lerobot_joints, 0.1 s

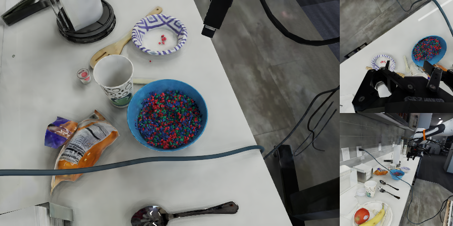R joints -8 6 -11 -108 3 123 -7, 595 -200 216, 14 -4 -99, 25 97 0, 89. Camera 655 169 539, 2 -46 -89, -100 -6 1
{"j1.pos": -8.0, "j2.pos": 6.1, "j3.pos": -11.4, "j4.pos": -108.5, "j5.pos": 2.9, "j6.pos": 123.3, "j7.pos": -6.5, "grip.pos": 100}

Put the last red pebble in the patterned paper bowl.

{"j1.pos": -8.0, "j2.pos": 6.5, "j3.pos": -11.4, "j4.pos": -108.0, "j5.pos": 3.0, "j6.pos": 122.9, "j7.pos": -6.4, "grip.pos": 100}
